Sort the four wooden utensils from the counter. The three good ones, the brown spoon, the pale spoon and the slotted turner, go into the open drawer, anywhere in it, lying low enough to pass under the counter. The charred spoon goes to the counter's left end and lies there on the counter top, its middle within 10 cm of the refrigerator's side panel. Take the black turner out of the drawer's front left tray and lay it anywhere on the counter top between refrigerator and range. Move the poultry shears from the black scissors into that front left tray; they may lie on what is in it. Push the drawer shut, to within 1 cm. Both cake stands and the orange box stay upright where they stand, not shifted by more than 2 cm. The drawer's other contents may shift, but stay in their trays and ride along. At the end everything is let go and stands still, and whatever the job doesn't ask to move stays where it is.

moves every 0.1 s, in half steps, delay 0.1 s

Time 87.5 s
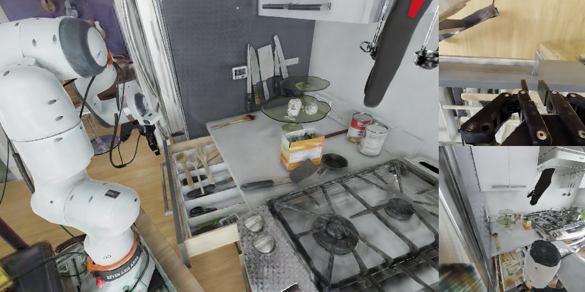C534 R412649456512599501468503595020e417514362

R453648488506508500500
R470646511506508504500
R481640527504508506500
R486612535504508506500
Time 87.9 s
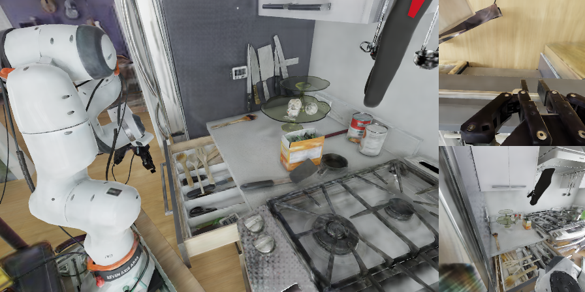C534 R406668448515599502469503595020e418518370

R488584543504506504500
R488550549506506504500
R488526549506506502500
R490512547508506502500
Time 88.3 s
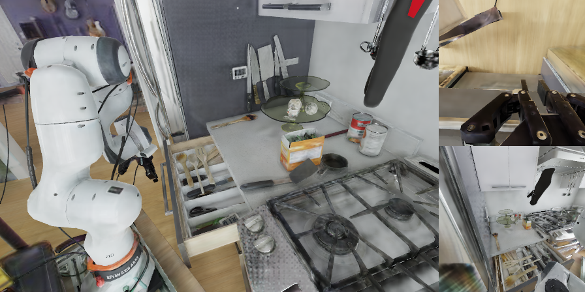C534 R406680447514599501469503595020e419524380

R492506542508506502500
R494506540506506502500
R494506538506506502500
R493506532504504502500
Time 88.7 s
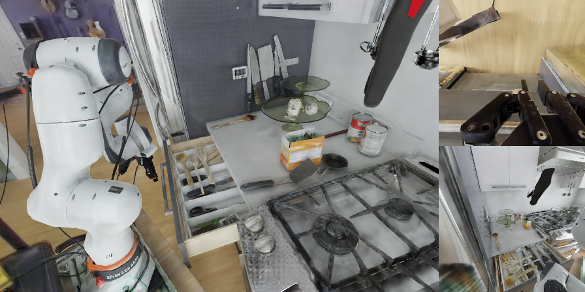C534 R405680449513599502470502595020e419525382

R495508522
R496506510
R498504502
hold
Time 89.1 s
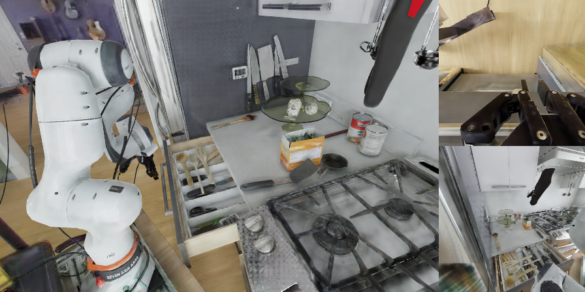C534 R404681453513599503472501596020e419526384

hold
R500496498
R502496498
R502496498
R502496498
R502496498
R502496498
R502496498
R502496498
R502496498
R502496498
R502496496
R500498496
R500500494
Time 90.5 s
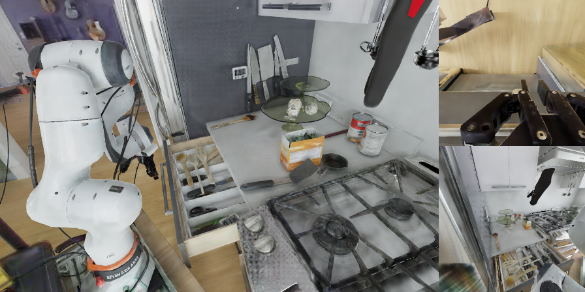C534 R404681453513599504472500596020e419526384

R500500494
R500500496
hold
hold
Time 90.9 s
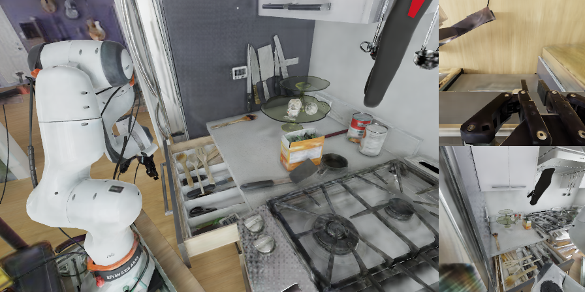C534 R404681453513599503472500596020e419526384

hold
R512500503502500496500
R526500507502500494500
R541500510504500490500
R549500514503500488500
R561500519505500484500
R571500525505500482500
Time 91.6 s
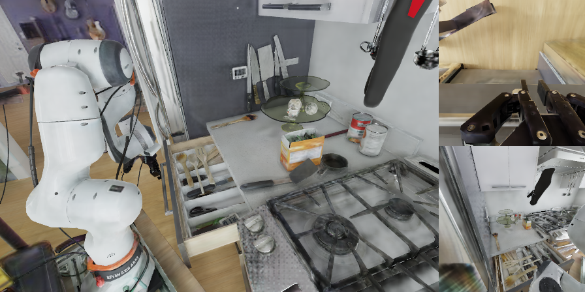C534 R410681453516599504471501596020e419526383

R590500532507502480500
R610500541507502480500
R626500546507504478500
R632502550507504478500
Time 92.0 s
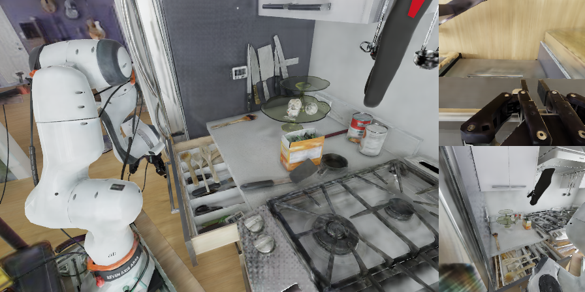C534 R419680455523597507470500595020e419526384

R633504552507504478500
R629508552505504478500
R623510552505502478500
R618512551505502476500
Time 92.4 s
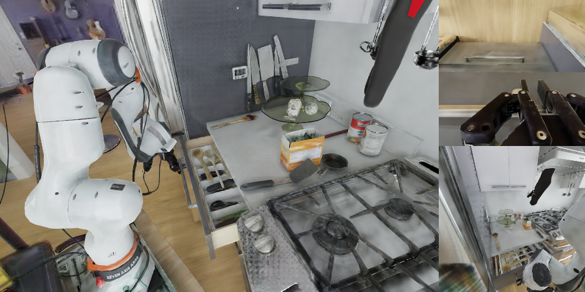C534 R435679459530595509471500596020e421527384

R616514551505502476500
R616514551507502476500
R618514551507502476500
R623514552507500476500
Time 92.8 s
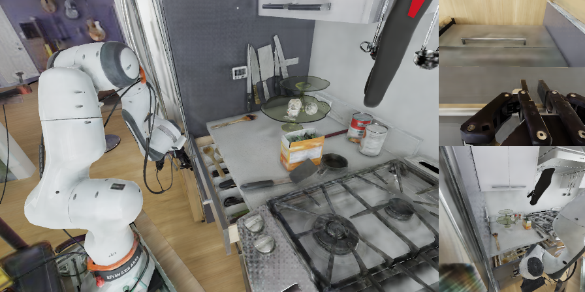C534 R452679464540591512471500596020e423529387

R618514551505500478500
R614516551505500482500
R598516545503500486500
R584516542504500490500
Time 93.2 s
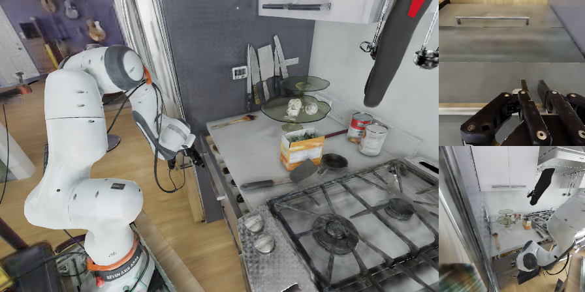C534 R466678469548587513472501596020e424533391

R568516537504498492500
R556516533502496496500
R547516530e525528521
R545516530
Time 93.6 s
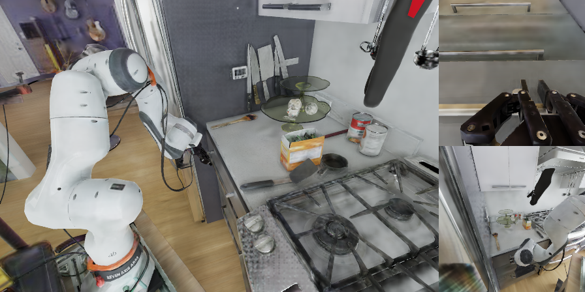C534 R474678471550585513474500597020e425535393

R543516530500494498500
R543516530500494498500
R535516526500494498500
R527516525500494498500
